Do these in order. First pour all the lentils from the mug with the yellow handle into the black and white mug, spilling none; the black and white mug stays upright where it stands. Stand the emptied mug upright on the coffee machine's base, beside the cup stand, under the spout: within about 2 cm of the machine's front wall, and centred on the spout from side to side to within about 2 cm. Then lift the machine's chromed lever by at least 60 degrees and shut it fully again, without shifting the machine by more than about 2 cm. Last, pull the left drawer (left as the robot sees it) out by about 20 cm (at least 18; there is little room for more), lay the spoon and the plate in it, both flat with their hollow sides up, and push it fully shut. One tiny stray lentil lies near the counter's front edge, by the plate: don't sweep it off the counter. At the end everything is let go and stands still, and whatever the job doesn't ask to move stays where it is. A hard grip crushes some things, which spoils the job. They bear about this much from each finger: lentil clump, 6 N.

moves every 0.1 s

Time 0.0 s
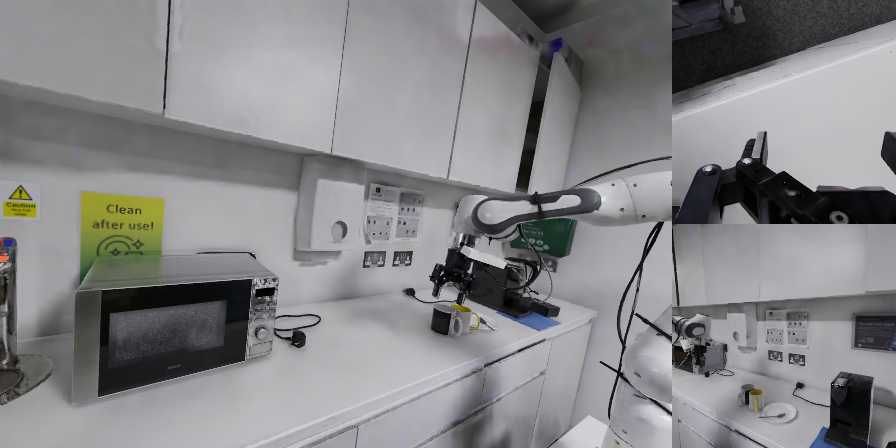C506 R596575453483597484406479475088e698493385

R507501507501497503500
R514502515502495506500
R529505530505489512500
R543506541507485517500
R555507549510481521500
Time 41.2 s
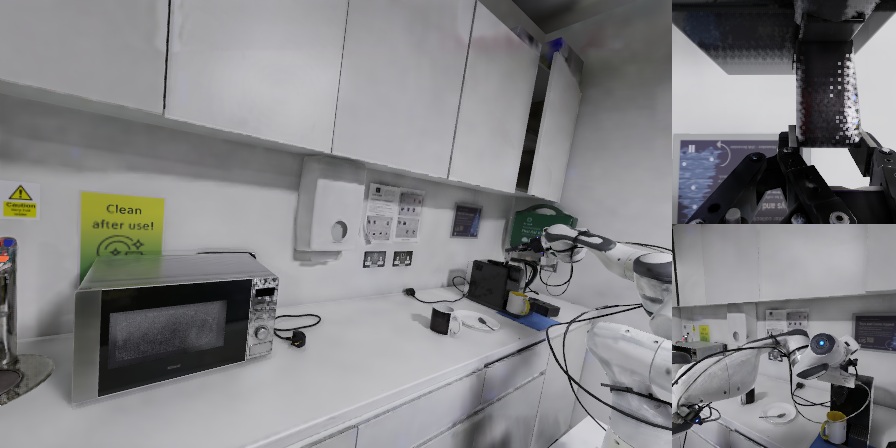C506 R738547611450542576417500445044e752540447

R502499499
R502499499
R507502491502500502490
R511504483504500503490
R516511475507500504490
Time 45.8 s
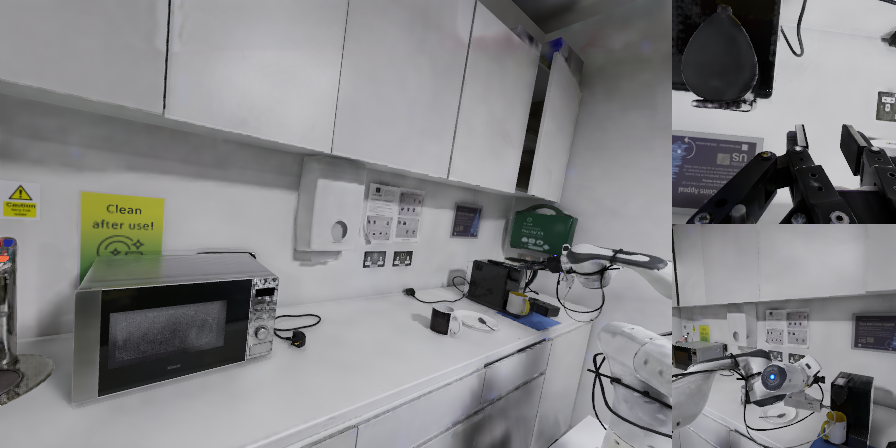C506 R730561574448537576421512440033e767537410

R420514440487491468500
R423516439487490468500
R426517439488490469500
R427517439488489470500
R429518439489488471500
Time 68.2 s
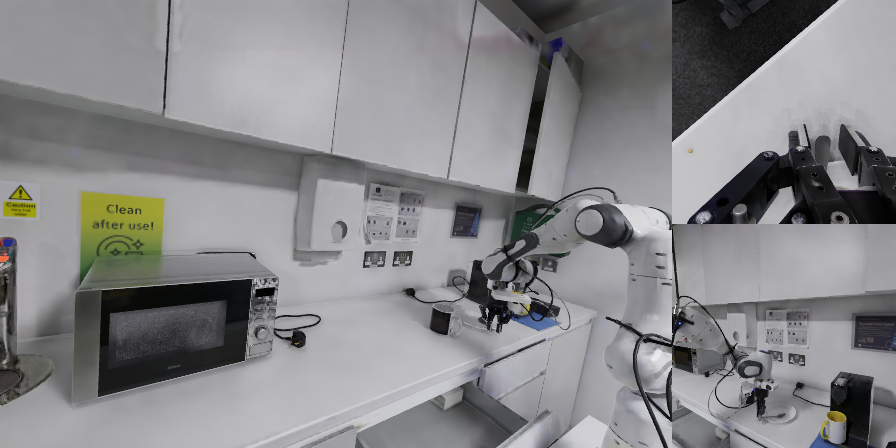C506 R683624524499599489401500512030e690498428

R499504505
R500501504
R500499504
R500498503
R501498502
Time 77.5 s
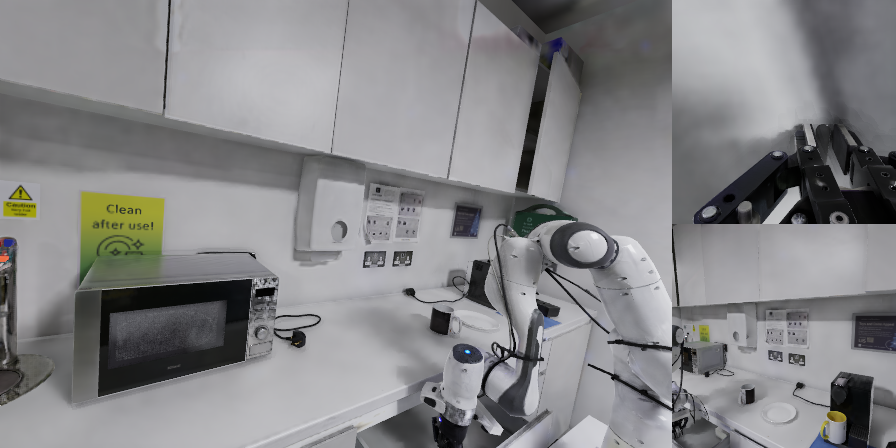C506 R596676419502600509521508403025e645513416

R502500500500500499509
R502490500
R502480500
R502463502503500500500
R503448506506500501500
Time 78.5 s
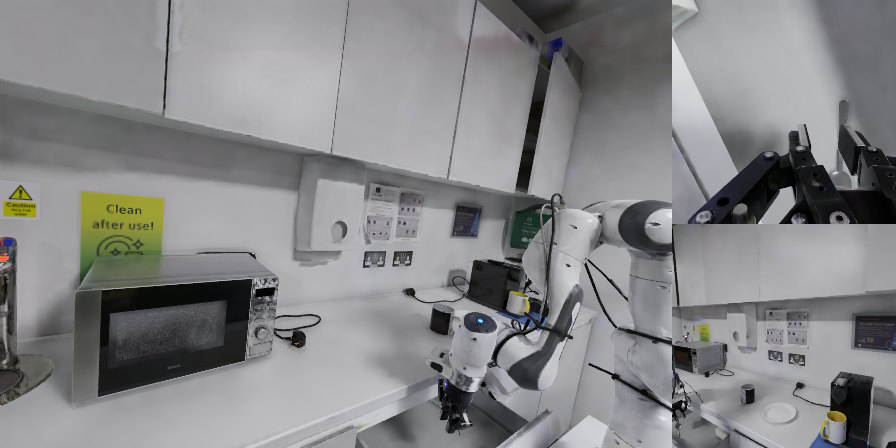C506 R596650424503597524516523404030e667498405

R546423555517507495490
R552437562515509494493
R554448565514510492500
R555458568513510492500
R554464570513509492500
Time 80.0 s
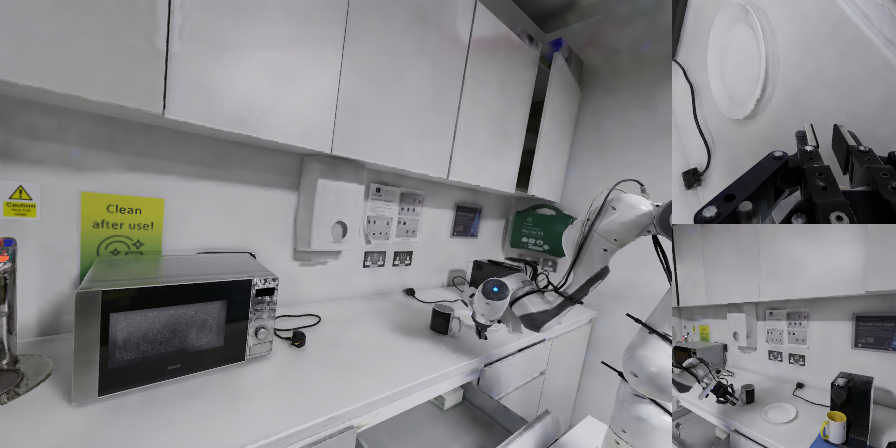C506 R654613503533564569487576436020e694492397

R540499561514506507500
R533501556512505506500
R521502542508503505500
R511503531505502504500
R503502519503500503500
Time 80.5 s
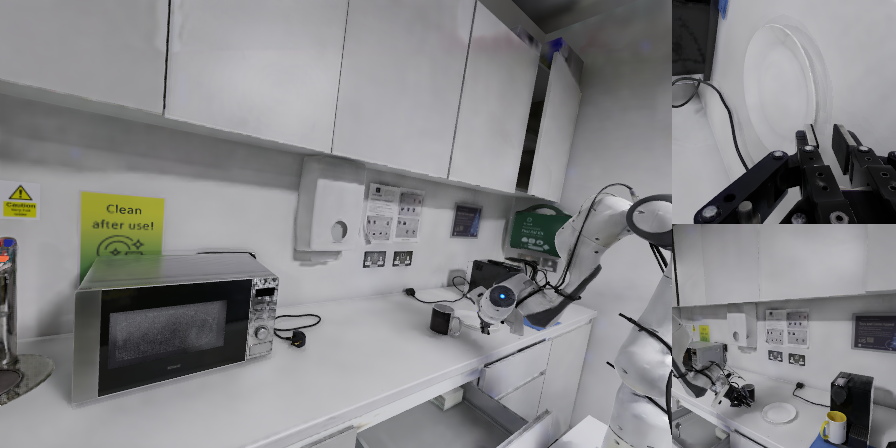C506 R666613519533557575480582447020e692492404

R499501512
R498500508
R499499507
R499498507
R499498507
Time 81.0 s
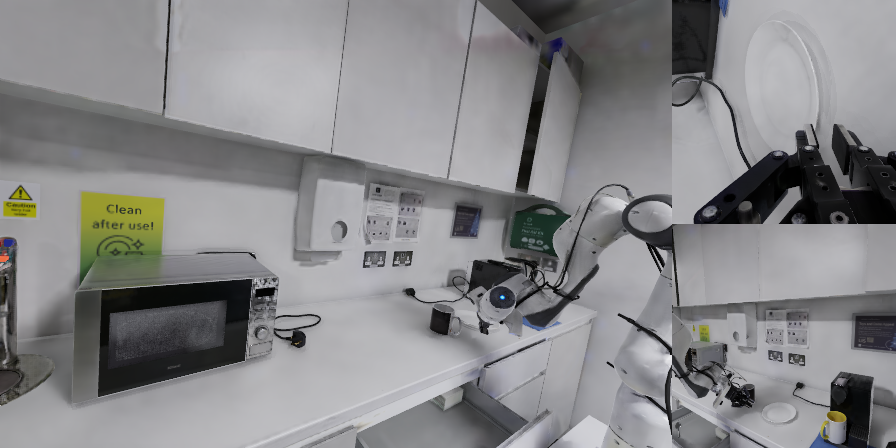C506 R666613520532556576479583448020e691492406

R500499506
R500500504
hold
hold
hold
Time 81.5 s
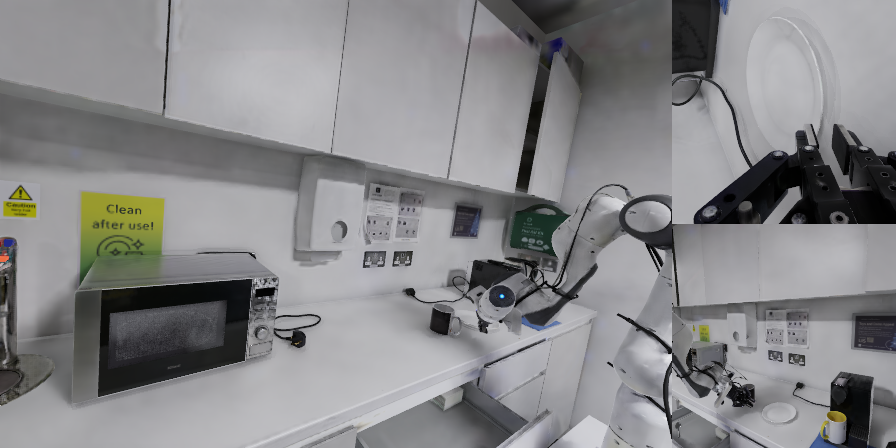C506 R666613521532556576479583448020e691493407

hold
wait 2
R502506504
R504513509
R507522515
R508528519
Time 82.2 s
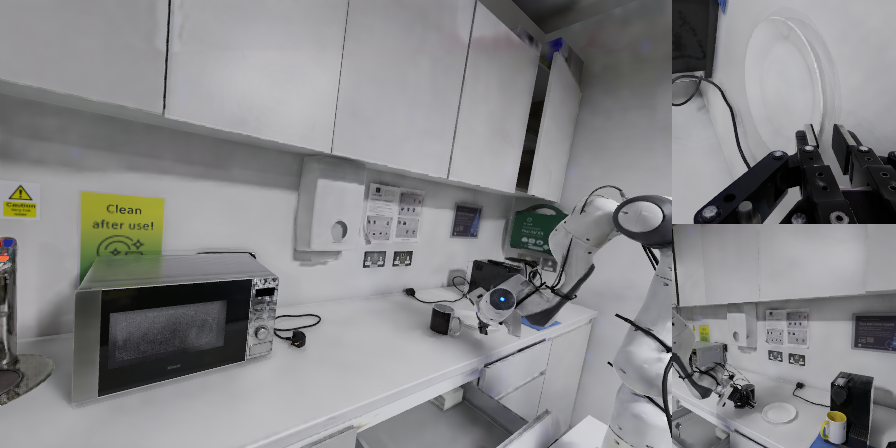C506 R667616523532556577479583448020e689493410

R506524516
R505521517
R503517517
R503513516
R503510515
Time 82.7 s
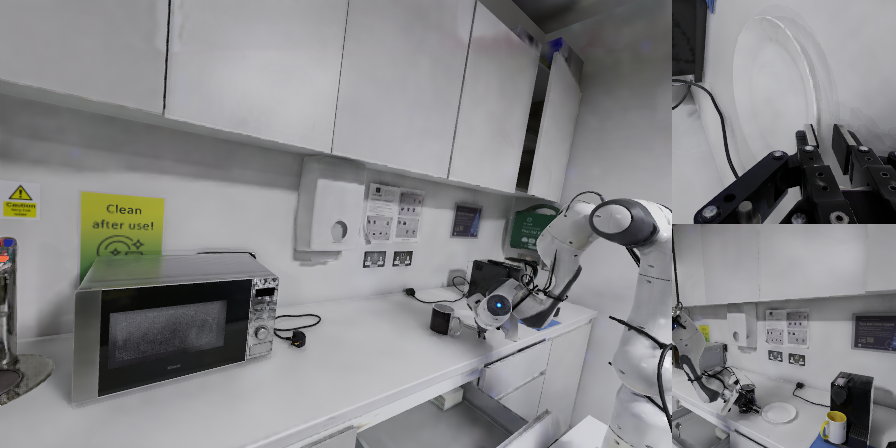C506 R670623529532556576479583448020e686496419

R503507513
R503504512
R503503511
R503503509
R503504509
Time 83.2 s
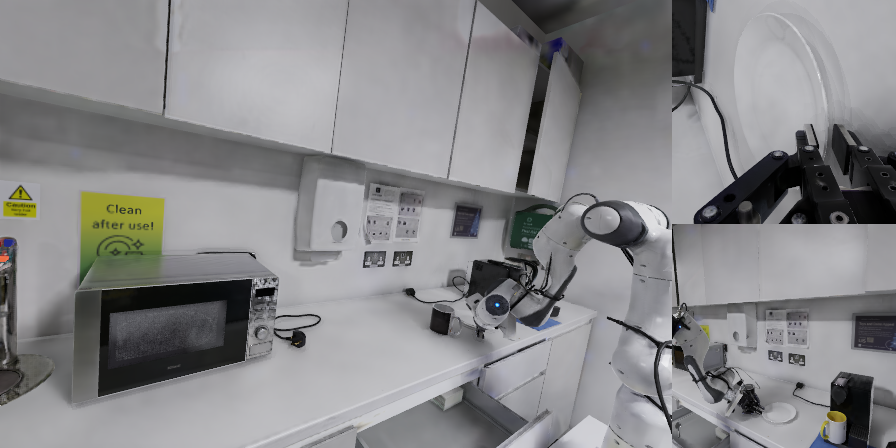C506 R671624533532556577479583448020e685497422

R503504508
R502504506
R501504503
R500504501
R500504500
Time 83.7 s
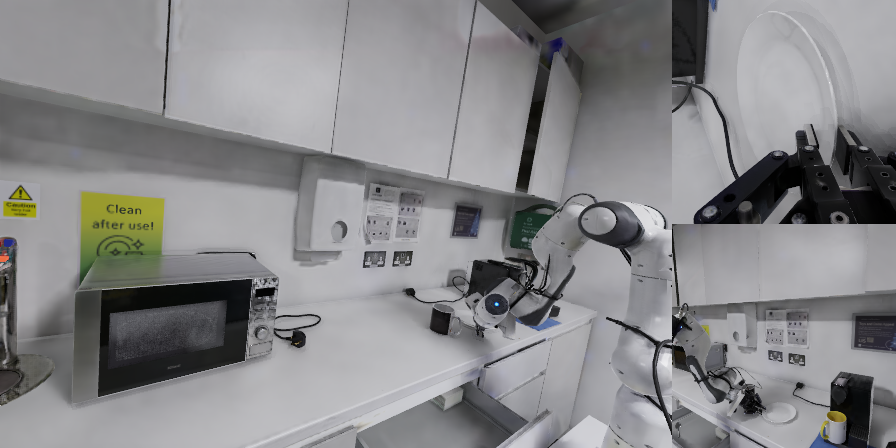C506 R672624535532556577479583448020e685497424

R500504499
R500504499
R500504499
R500504499
R500504499
R500504499499501500480
R500504499499501500480
R500503500499501500483
R500498501500501500493
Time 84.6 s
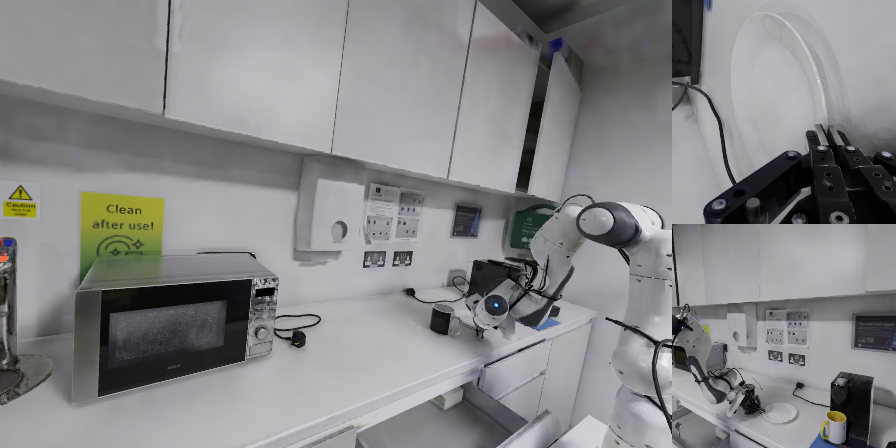C506 R672625535532557576479582448004e685498424

R500497500
R500496499
R500490499
R500484499
R500477499
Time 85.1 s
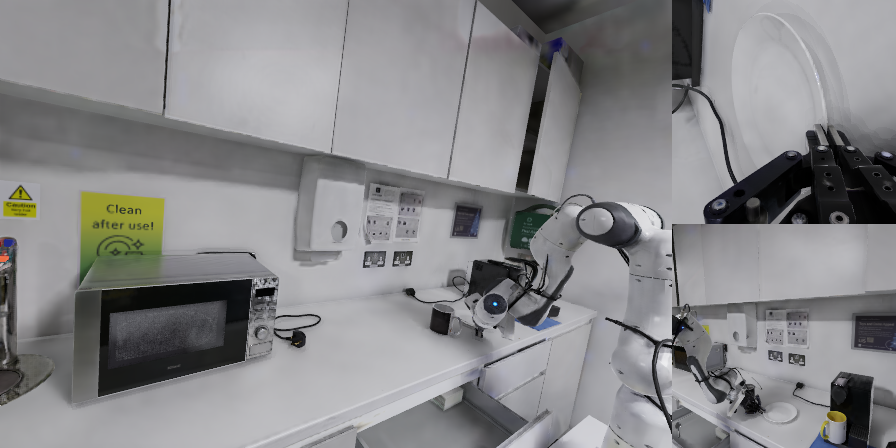C506 R671625535532557576477582448004e685497424

R500470498
R501469498
R501471497
R502475497
R503478497502498498496
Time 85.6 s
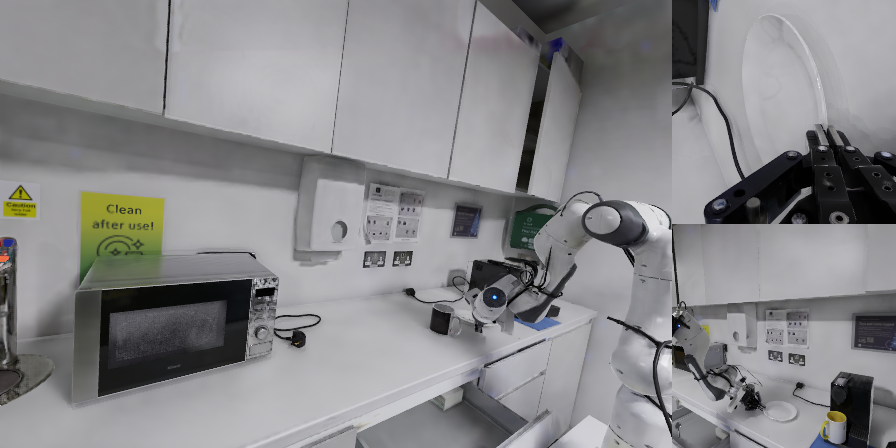C506 R671621536532558575476581447004e686496422

R504481496502498498496
R504482496501499498496
R504482496501499498496
R504482496502498498496
R503483496
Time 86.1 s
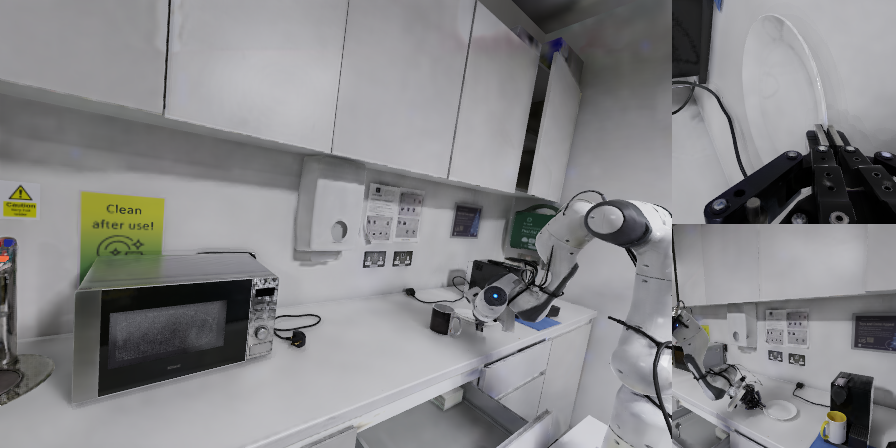C506 R671619536532558575477582447004e687496420

R503487496
R502492498
R501496499
hold
R499502502
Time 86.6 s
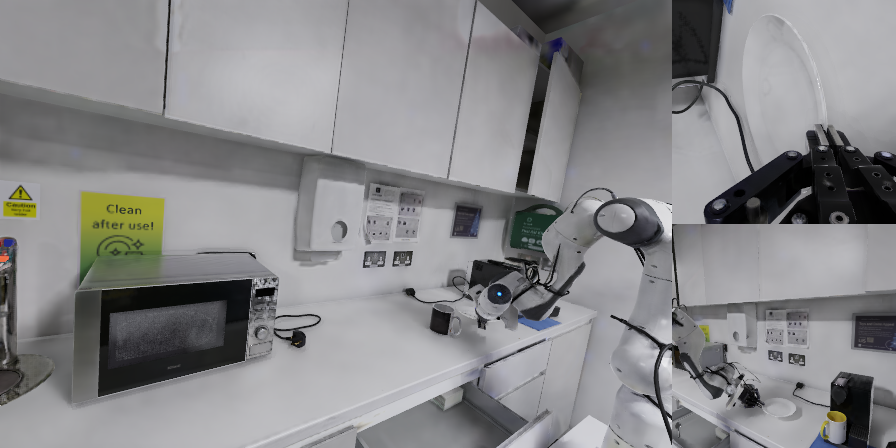C506 R672615534531557576478582448004e688495417

R499502503
R499502503
R496499493499503500496
R493496484498506500496
R487490462497510500496
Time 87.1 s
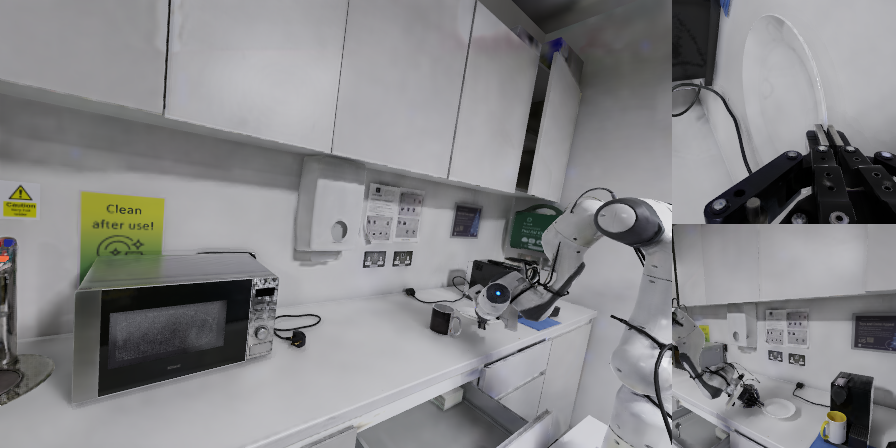C506 R671616532534558574476582447004e689494415

R480482442496513500496
R476477423496515498496
R476474411496516497496
R479477404496514496496
R482481402496513495496
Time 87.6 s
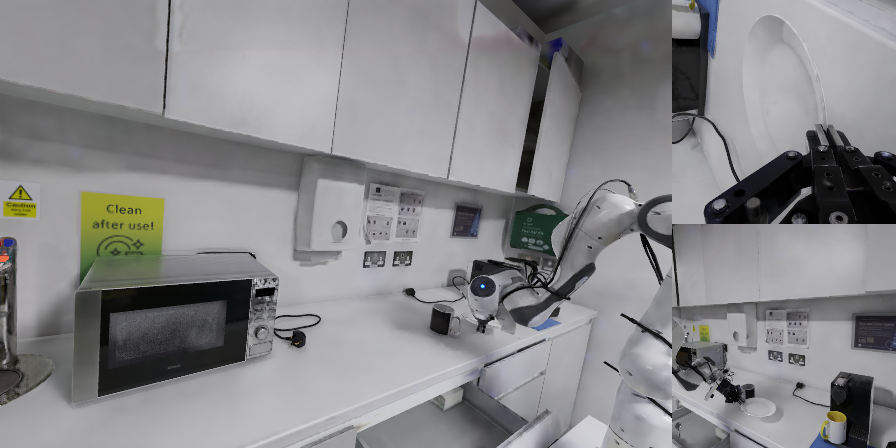C506 R661610505548561563468579448004e691492400

R485488403497511494496
R485492405497509493496
R486499406496506493496
R486503407496504492496
R487509408496502492496
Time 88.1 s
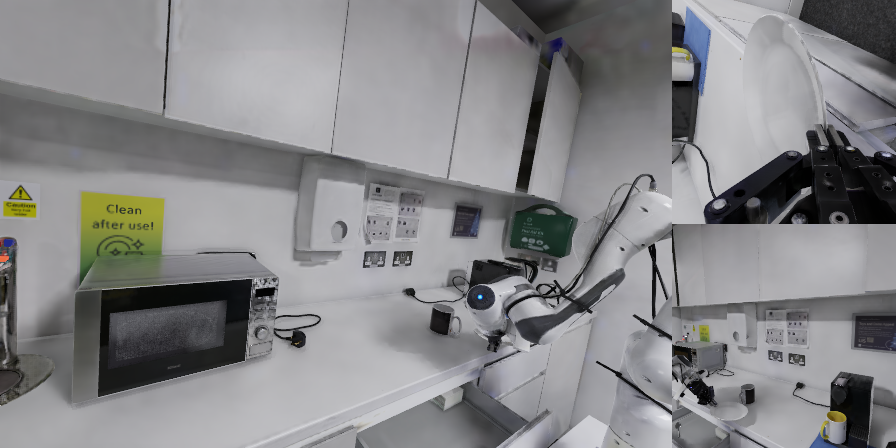C506 R655609473558560555470579447004e695492388

R487513409497500492496
R485519411497499492497
R482523412497498492496
R475530416495497493496
R467536418494497493496
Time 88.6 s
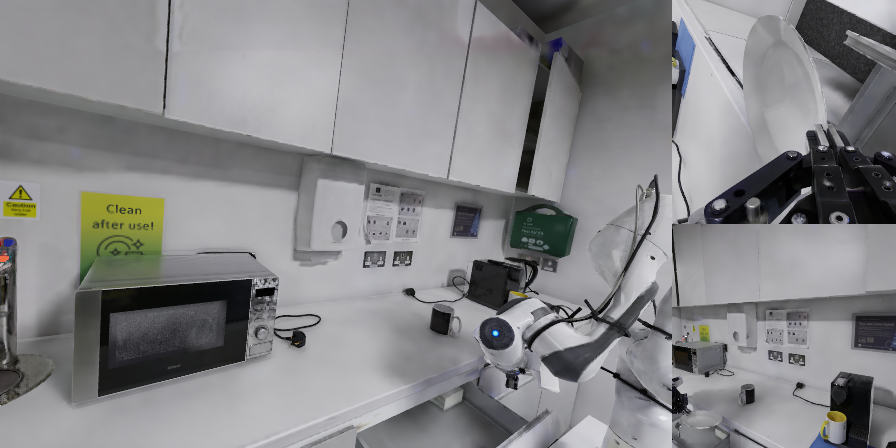C506 R650616441560557556480579442004e693493386

R454543428493498496496
R444549435492498497496
R434556453491499501496
R427561468491498504496
R424562485489493507496
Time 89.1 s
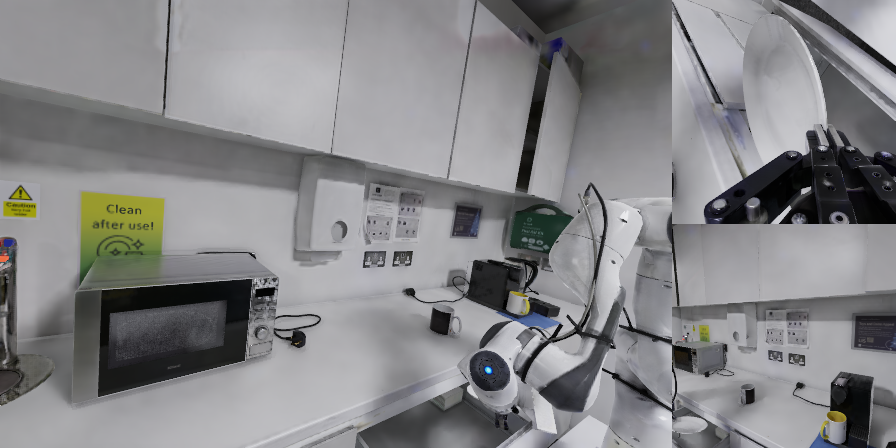C506 R628632422552564557485572432004e669497398

R425562495486487510496
R435554500486482511496
R444545503486478511496
R453535504488474510496
R459528505489471509496
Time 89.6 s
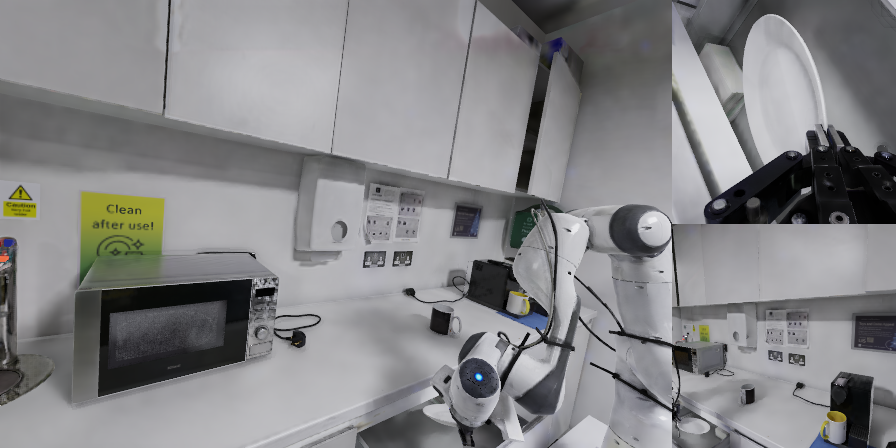C506 R604649424526578557497559420004e657503407

R466524505491470509496
R471523504493469508496
R474521504496469508496
R476521503497469508496
R477520502500470509496
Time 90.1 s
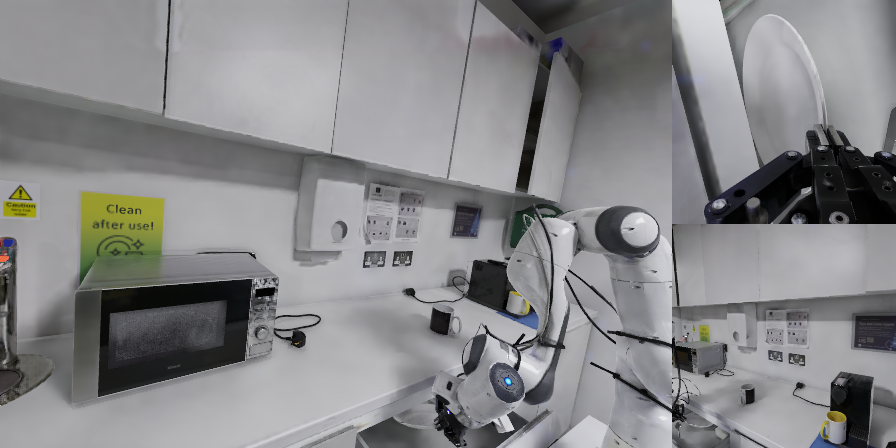C506 R593655428494581558524557421004e656503410

R478520502501471509496
R479520501503472509496
R479520500505472509496
R480519500506474508496
R481518501508475509496
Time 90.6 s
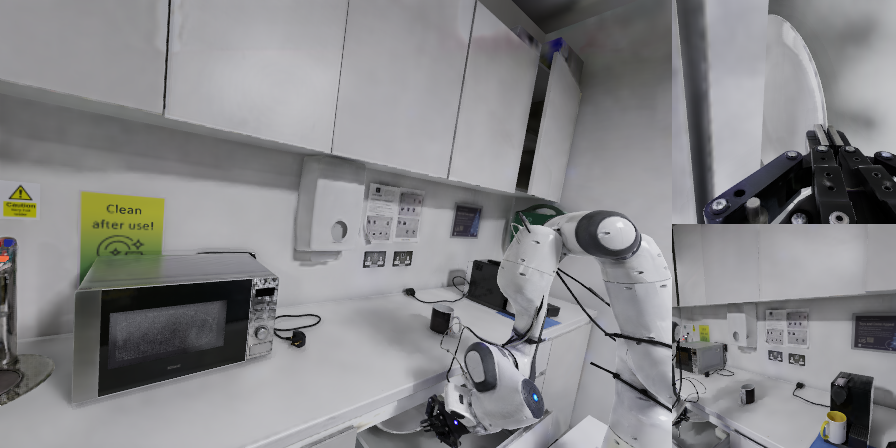C506 R583660432459573554548568445004e652507415

R482517503507480508496
R484517503505484507496
R486516503501490504496
R486516503498494503496
R489513502497498502496
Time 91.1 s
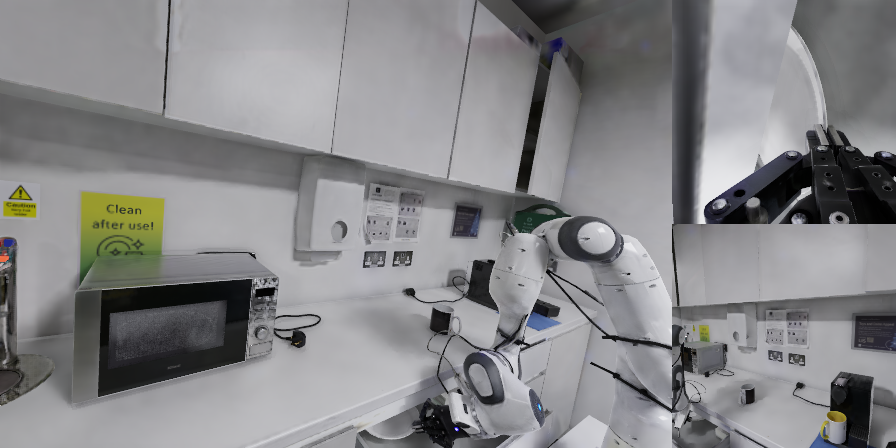C506 R578664435444567549554574461004e648511419

R492511500497500502496
R496509497497501501496
R497508496497502501496
R497508497497502501514
R496508497497502501514
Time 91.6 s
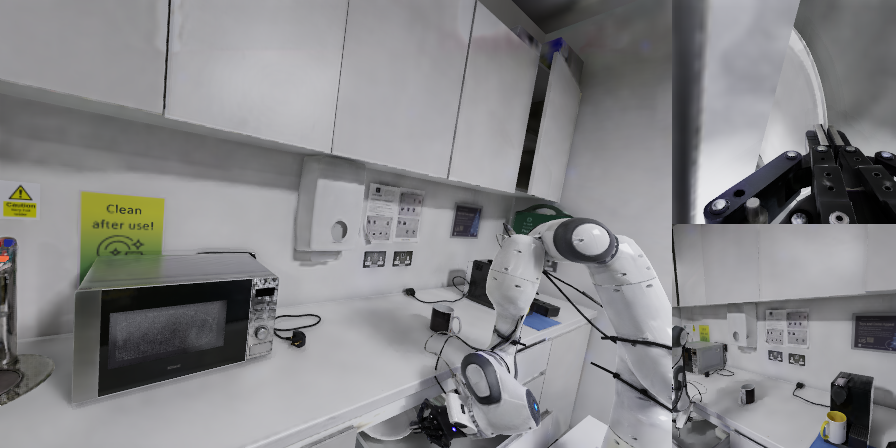C506 R577665435443567548554574461009e647512420

R496508498497502501525
R497509498497501501516
R498510498497501501527
R499511499497502500521
R501510499498502500512
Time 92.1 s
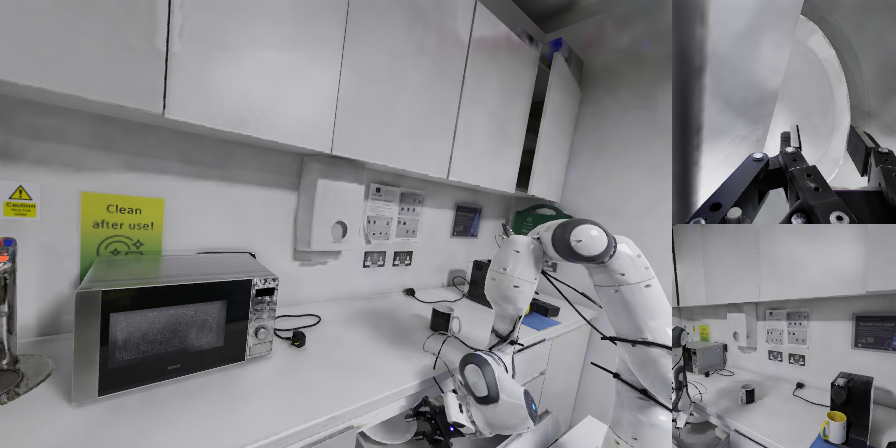C506 R576665436442566548554575461043e647513420

R501509498498502500500
R507501493
R512493489
R517483484
R521473479
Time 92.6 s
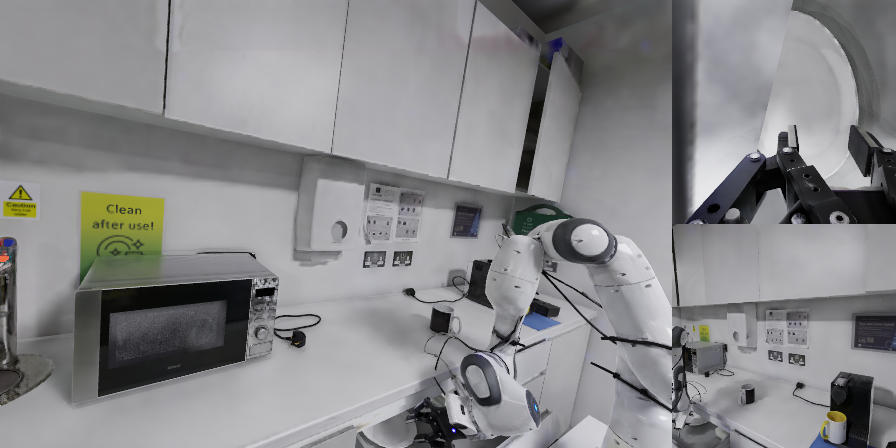C506 R576666434443567547554574460045e647513420

R518460471499505499460
R514451464499507498460
R508443452500509497460
R504439444500510496468
R505442435498511496478
